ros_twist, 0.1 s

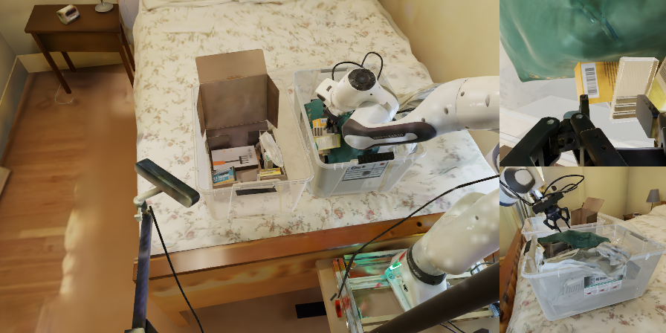R 493 230 211, 41 1 -91, -91 0 -41, 47. Camera -293 587 1103, 57 -6 -82, -10 -99 0

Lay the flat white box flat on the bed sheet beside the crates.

twist: {linear: {x: -0.018, y: 0.146, z: 0.069}, angular: {x: 0.03, y: 0.03, z: 0.02}}
gripper: {position: 0.087}
